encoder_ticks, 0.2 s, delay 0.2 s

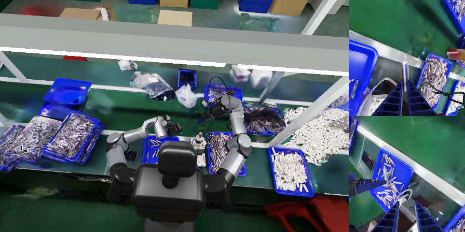R joints -81 -52 44 -47 -110 95 -101, 479 -165 259, -2 62 -78, 43 -70 -57, 27. L joints -65 39 -46 -109 56 75 -12, 428 -46 197, 39 -44 -81, 35 -74 57, 10. Camera -183 -10 1378, 53 1 -85, 6 -100 3
1122,1462,2550,1519,796,3130,895,27,1314,2488,1526,810,2682,2901,1910,10

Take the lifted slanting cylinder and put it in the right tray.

1109,1455,2585,1521,763,3118,888,27,1311,2434,1538,839,2647,2769,2035,0
